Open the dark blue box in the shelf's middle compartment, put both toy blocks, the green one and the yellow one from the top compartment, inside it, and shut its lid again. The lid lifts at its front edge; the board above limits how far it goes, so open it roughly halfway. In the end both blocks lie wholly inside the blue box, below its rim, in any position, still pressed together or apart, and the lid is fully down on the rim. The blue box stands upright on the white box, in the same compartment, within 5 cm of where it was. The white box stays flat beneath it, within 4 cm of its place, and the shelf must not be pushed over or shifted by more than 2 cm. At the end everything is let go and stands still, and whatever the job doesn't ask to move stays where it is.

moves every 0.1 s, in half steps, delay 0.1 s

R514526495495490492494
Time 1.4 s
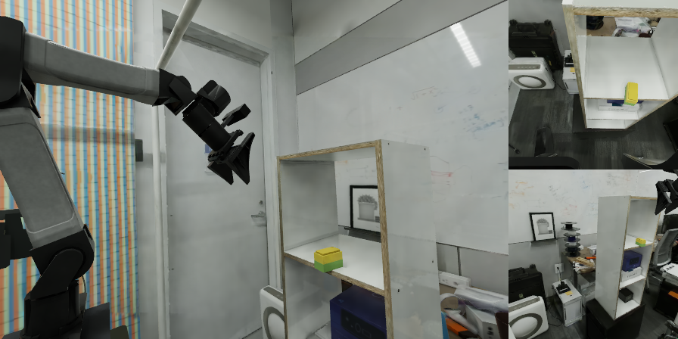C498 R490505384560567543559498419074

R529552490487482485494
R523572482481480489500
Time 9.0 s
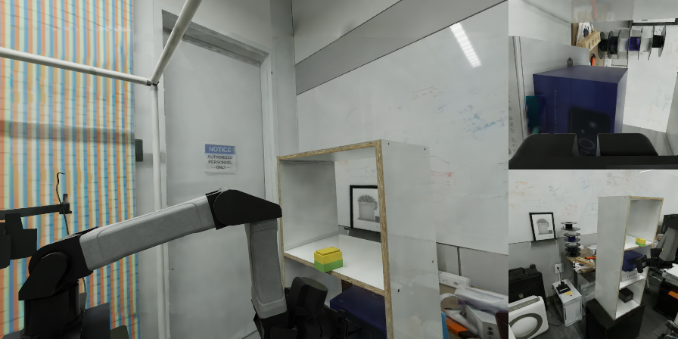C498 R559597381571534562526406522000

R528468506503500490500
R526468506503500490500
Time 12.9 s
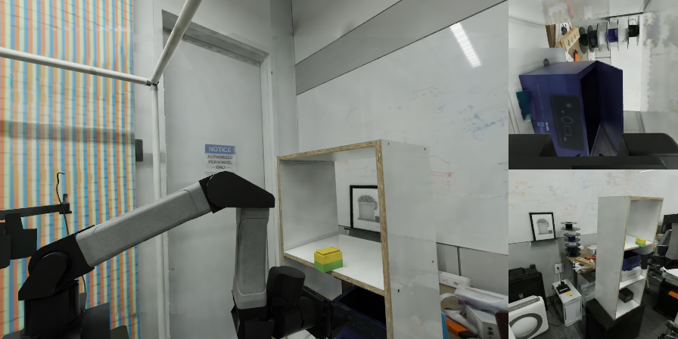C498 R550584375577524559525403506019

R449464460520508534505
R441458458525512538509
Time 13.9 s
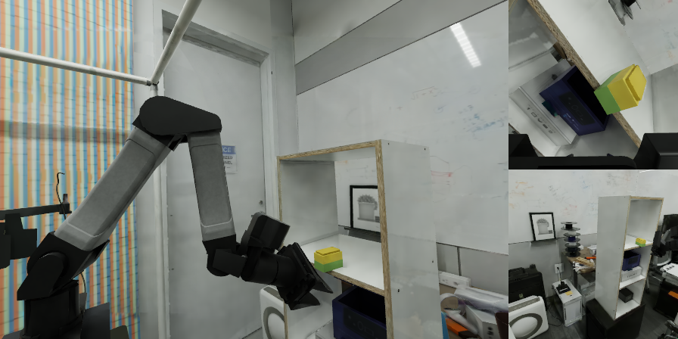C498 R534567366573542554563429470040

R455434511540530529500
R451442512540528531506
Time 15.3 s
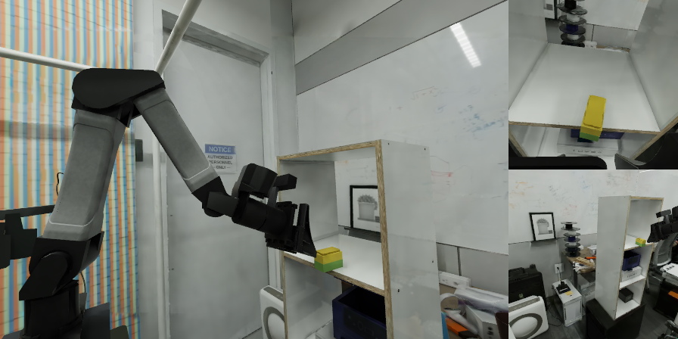C498 R527548373577541549558488419057

R516496505523514510500
R512496505521514510500
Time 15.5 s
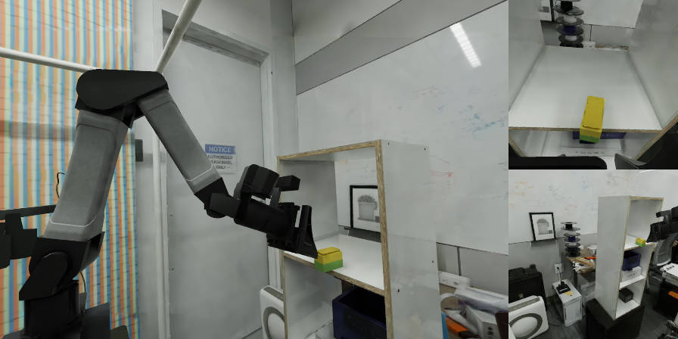C498 R528548374578540548555493417057

R506498500514510507500
R502498496508506505500
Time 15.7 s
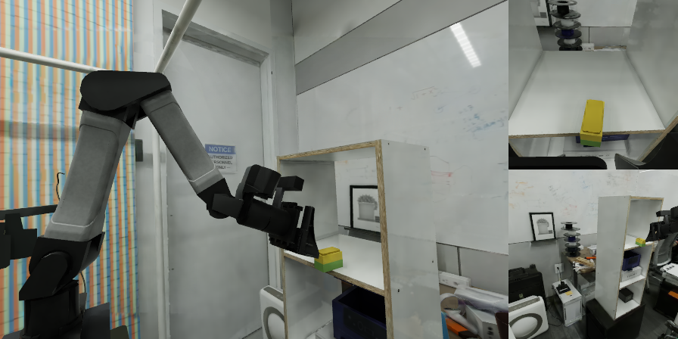C498 R529548375578540548553498415057

R502498496
R502498496
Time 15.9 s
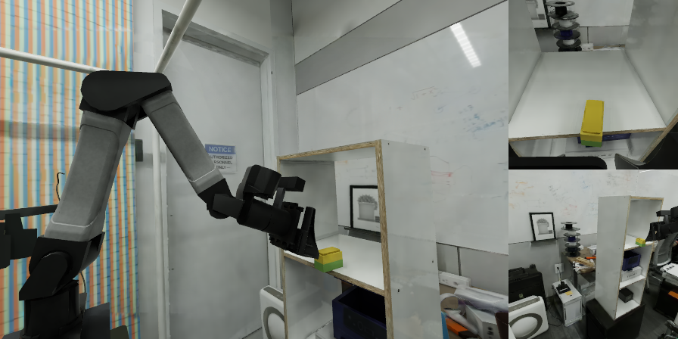C498 R529548375578540548552500415057

R500498496
R500498496
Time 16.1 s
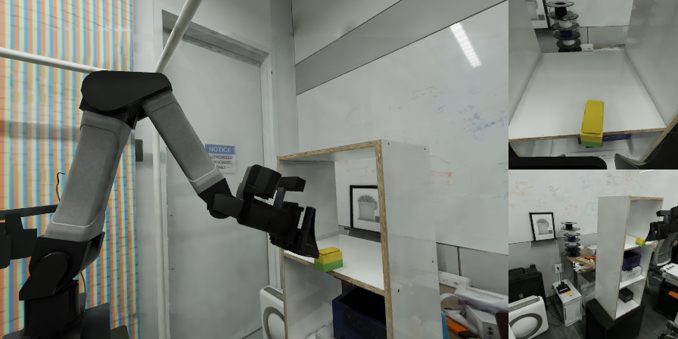C498 R529548375578540548552501414057

R500498494
R500498496
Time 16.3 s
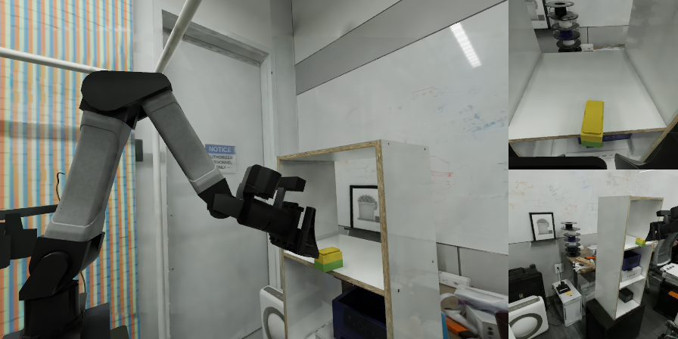C498 R529548375578540548552501414057

hold
R516514507500508500500
R529526514500514500500
R527528512500514502500
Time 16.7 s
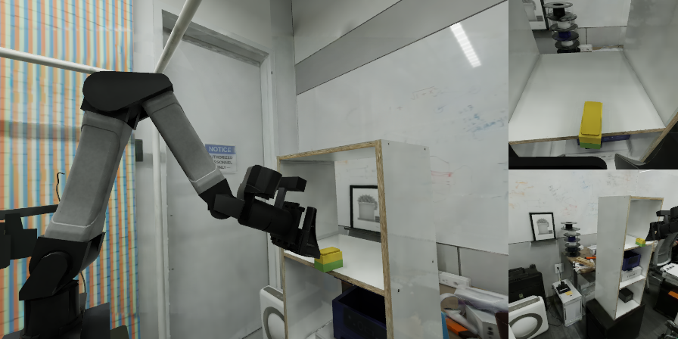C498 R531548375580539546550501413057

R519530513500512502500
R523524512500512500500
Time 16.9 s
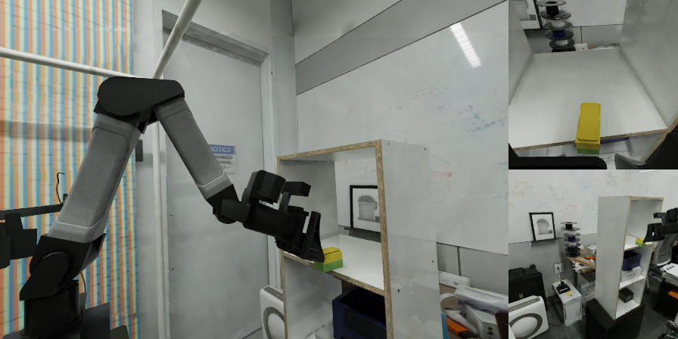C498 R533551376581540543547501412057

R525522514500510500500
R517520511500508502500
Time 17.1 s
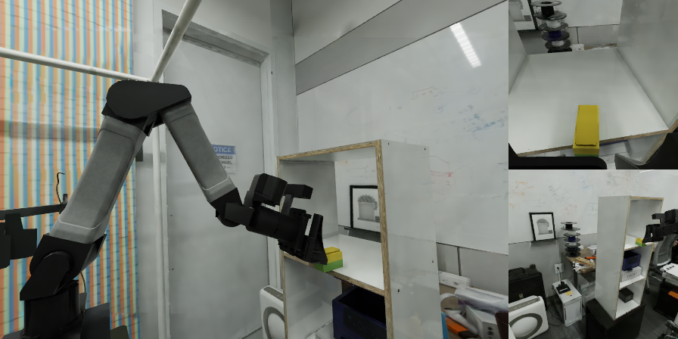C498 R535552377582539541544501410057

R513516511500506500496
R513512511
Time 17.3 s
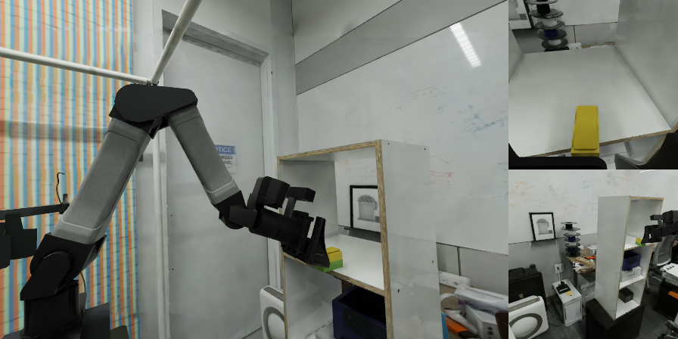C498 R537554377583540539542501409057

R513512511
R513514511
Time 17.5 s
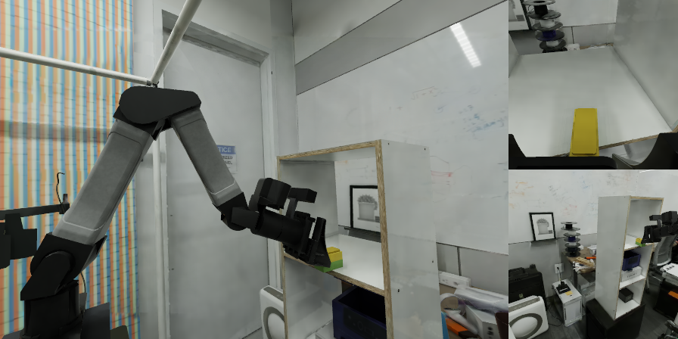C498 R538555378584539538541501409051

R513512511
R509510511
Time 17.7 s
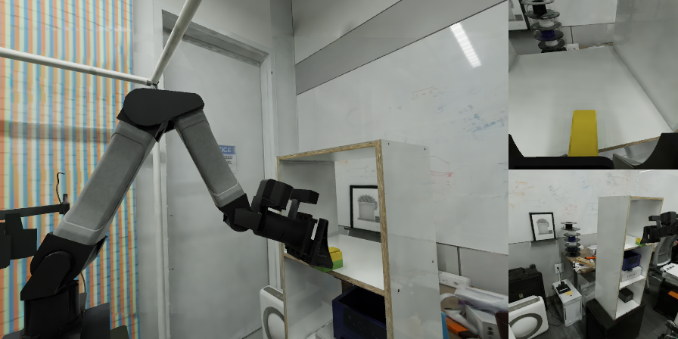C498 R540555378584539538541501409052

R503508510
R499508508
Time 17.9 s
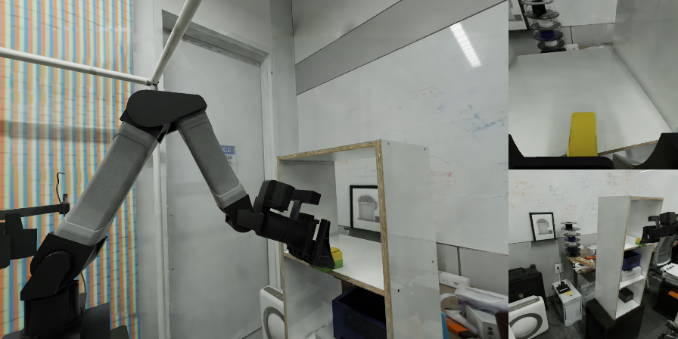C498 R541556378584539538541501409052

R497508508
R497508508
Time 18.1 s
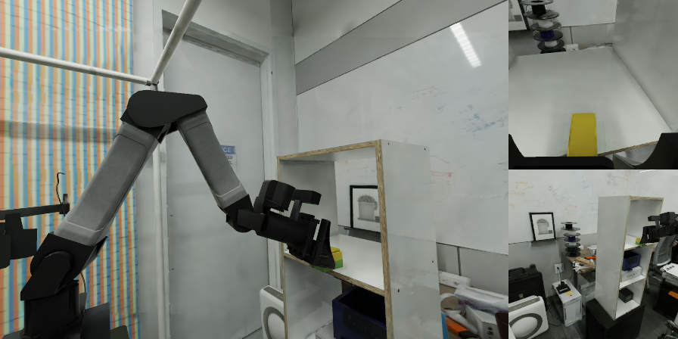C498 R541556378584539538541501409052

R497508508
R498506506
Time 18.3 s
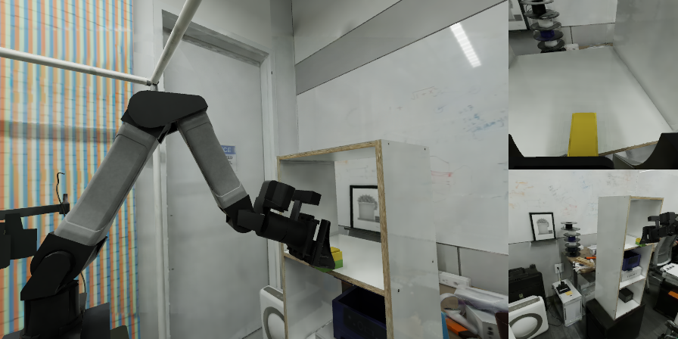C498 R541556379584539538541501409052

R500502504
hold
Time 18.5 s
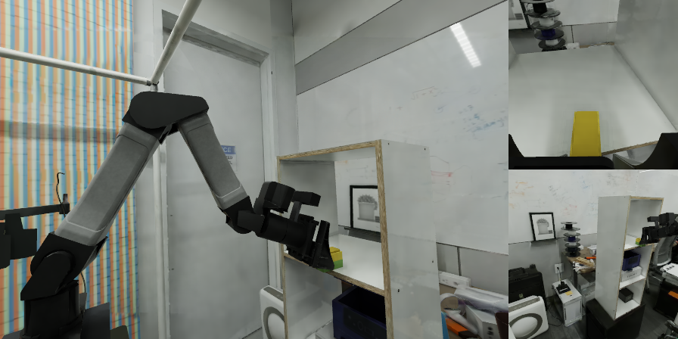C498 R540557379584540538541501409052

hold
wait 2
R494506498498502502467
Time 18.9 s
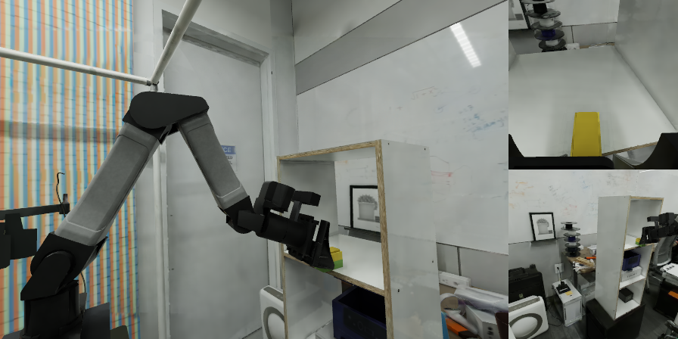C498 R540556380584539538541501409052

R490512495498500504467
R488512495498500504480
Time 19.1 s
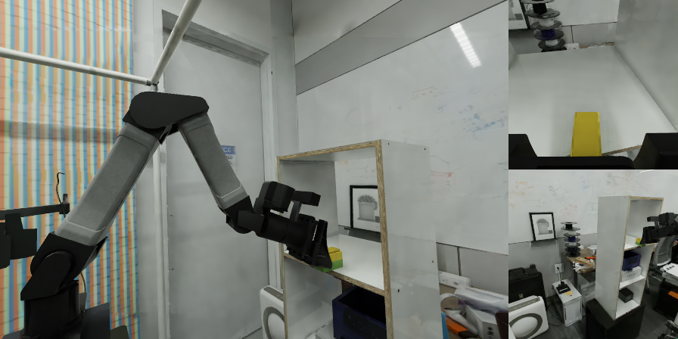C498 R540556380584539538541501409034

R490512495500500504491
R490512495500500504491
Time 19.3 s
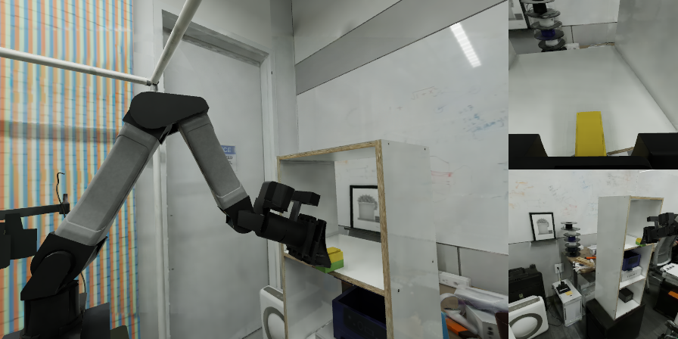C498 R540556380584539538541501409029

R490512495500500504491
R482478493500500500490
R477446488500500496490
R469434484496498494490
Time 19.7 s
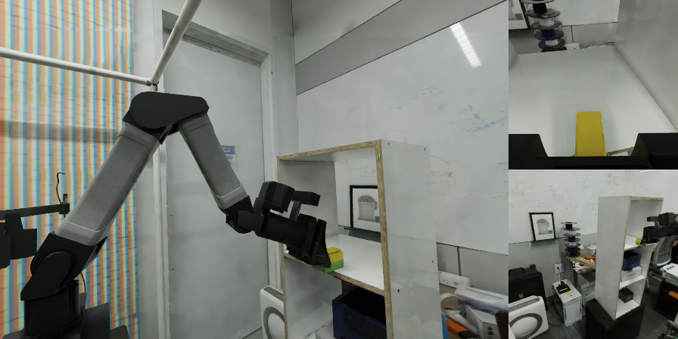C498 R540556380583540538541501409029

R469426482493496489490
R466442477485490487490
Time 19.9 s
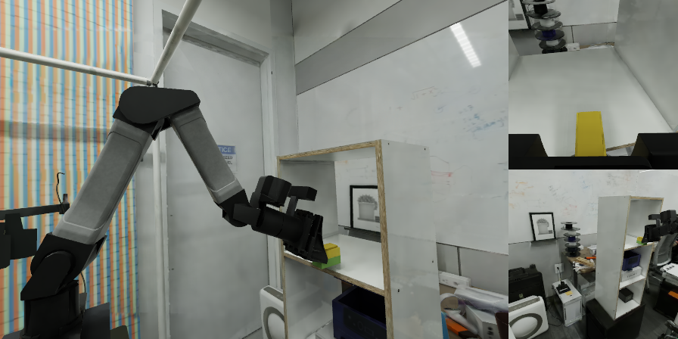C498 R538552379584539538541500409029

R458464471475486488490
R449486464465480489490
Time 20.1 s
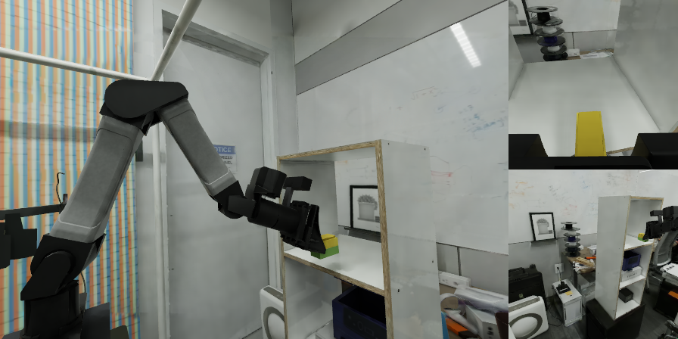C498 R536547378585537538542497409029

R447492460457476487490
R451494460453472482490
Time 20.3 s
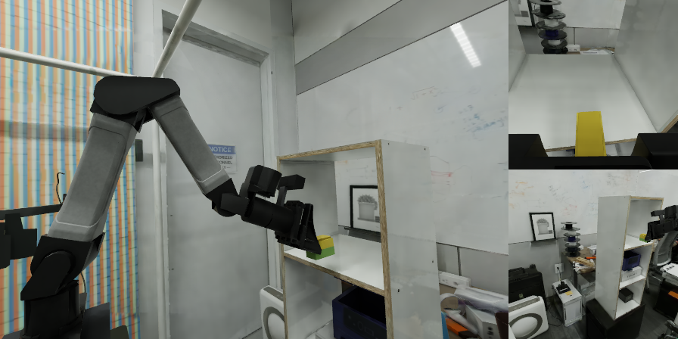C498 R533547376584539538546489412029

R455494465453470480490
R463520461451470484490
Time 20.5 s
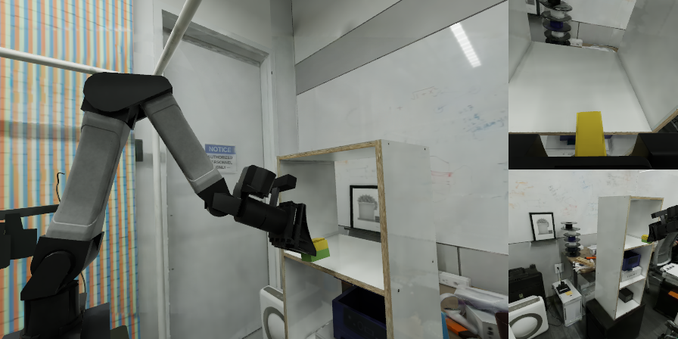C498 R529548374582541539550478416029

R471544460451470486490
R485552459451468484490
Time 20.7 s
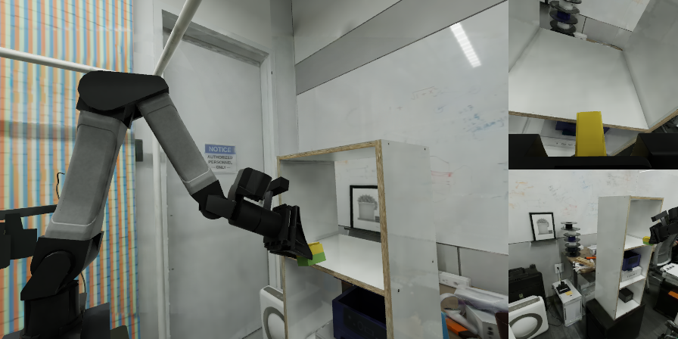C498 R527550372581543540555467423029

R491562459451468486490
R491572459449468488490
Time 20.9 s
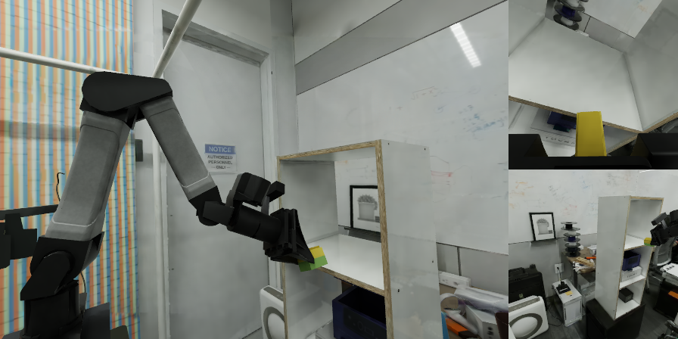C498 R527552369581543540557457430029

R495570462451468486490
R497568462451466484490
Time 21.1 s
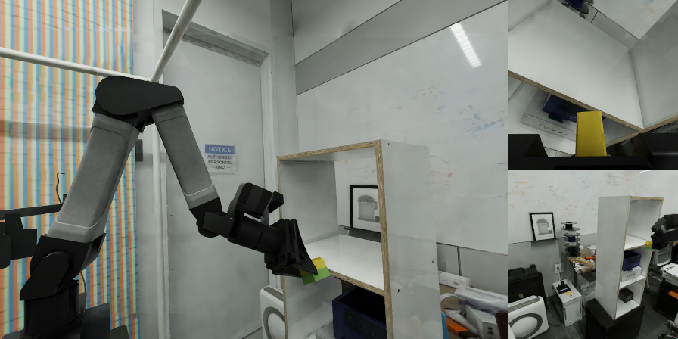C498 R528558366580544540560447440029

R497568462451466484490
R508558471453468480490
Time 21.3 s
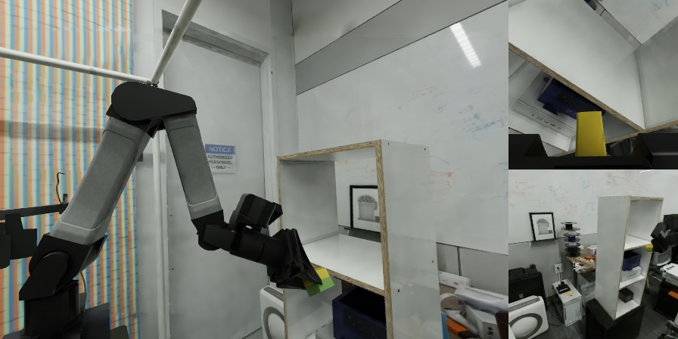C498 R529563364580545540560438450029

R520546479456468477490
R527540494458468473490
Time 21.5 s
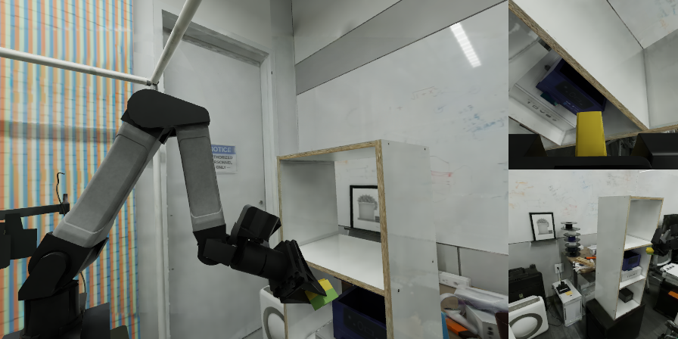C498 R530568362579546541560430461029

R536530503460470469490
R545520515463472463490
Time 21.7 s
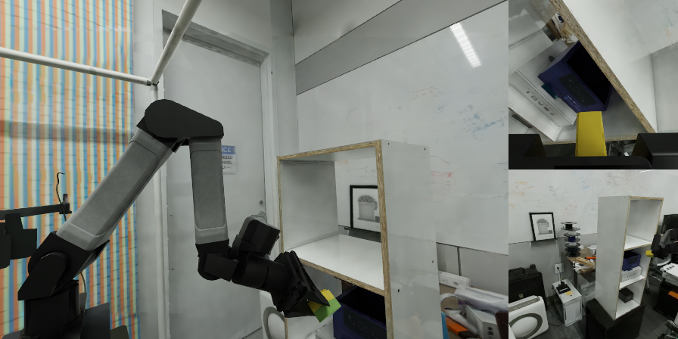C498 R532572361579545542558424472029

R548516524465474461490
R550516530467478459490
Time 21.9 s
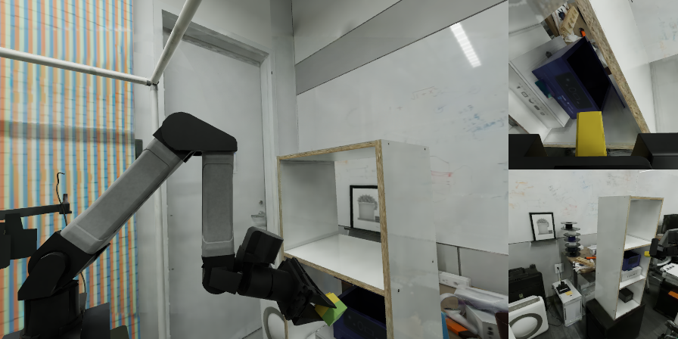C498 R536575362581540543551416481029

R549516536467478459490
R530510528474484472490
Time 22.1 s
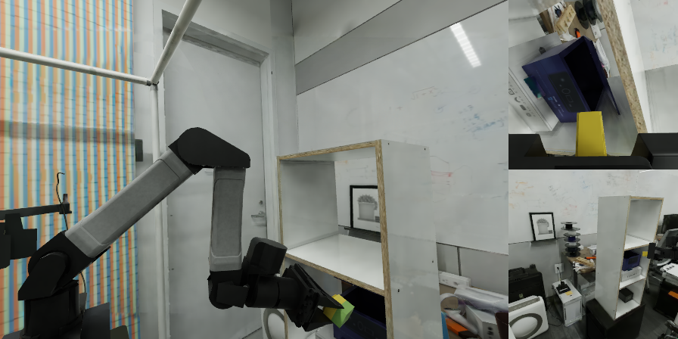C498 R541576364583534544542410489029

R526508524476488474490
R529502520478490472490
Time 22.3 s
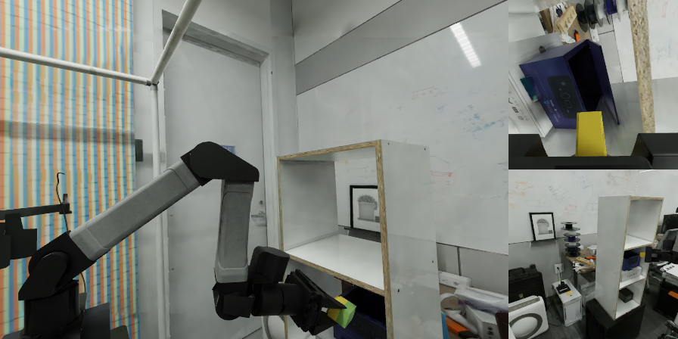C498 R543578367584530545536407496029

R532506522478490472490
R517506513481492483490
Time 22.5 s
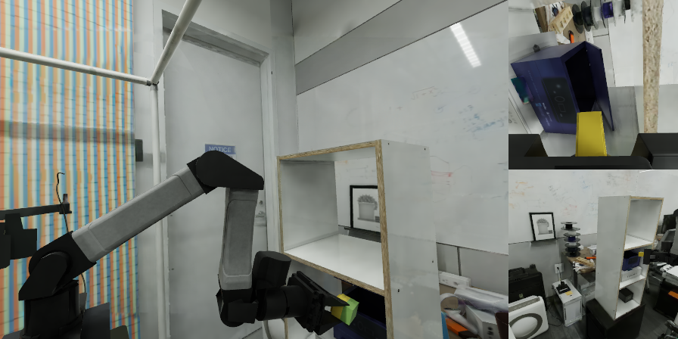C498 R546579369585526547529404500029

R515502511483494485490
R517496511485496483490
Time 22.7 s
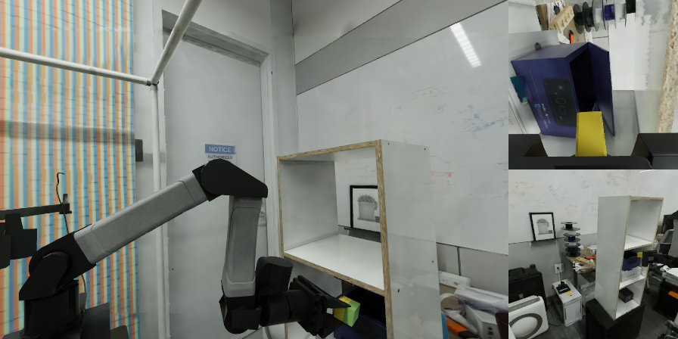C498 R547580370585524547526403504029

R519498513485496483490
R513502511485496485490
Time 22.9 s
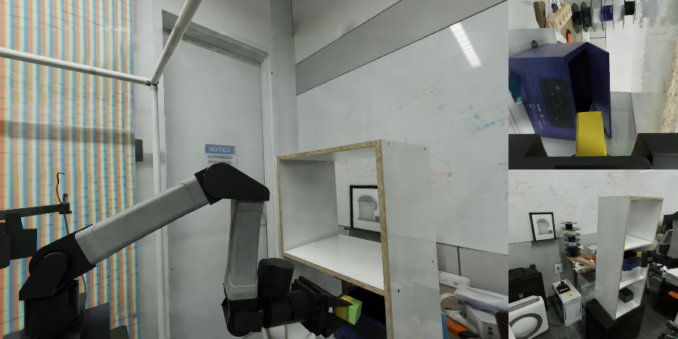C498 R549580371585522547521403506029

R513504509487496485490
R513502509487498485490
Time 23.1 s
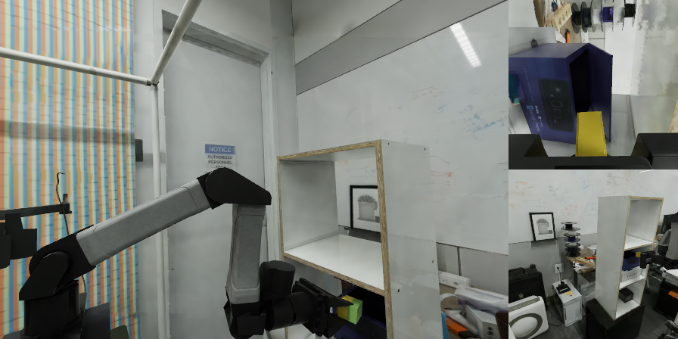C498 R550581372586520548518402509029

R513502509487498487490
R508498507489498491490
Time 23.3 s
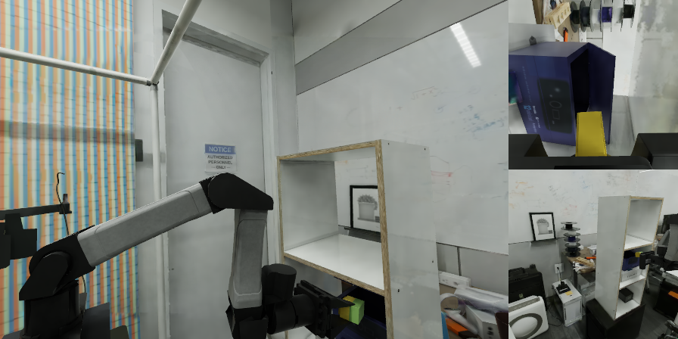C498 R551582372586518548515402511029

R504496502492498493490
R502494500494498494490
